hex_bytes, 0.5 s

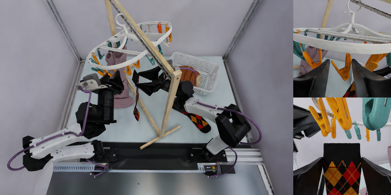R -39 580 445, -87 -47 17, 10 18 98, 72. L -147 504 412, -4 -27 96, 92 -37 -7, 42. Camera 967, -1 86 51, 100 2 0

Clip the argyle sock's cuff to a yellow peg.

800800800800800800A1A7F58198017F580C80BF43
